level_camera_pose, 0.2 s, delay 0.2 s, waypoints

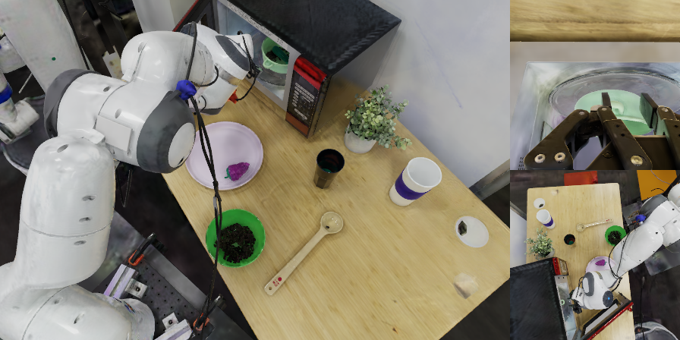R -3 815 790, 45 76 46, -70 -2 72, 38. Camera 940, 0 89 46, 100 0 0
R499704448545576546430498572038

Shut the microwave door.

R481677429535583543424499565000
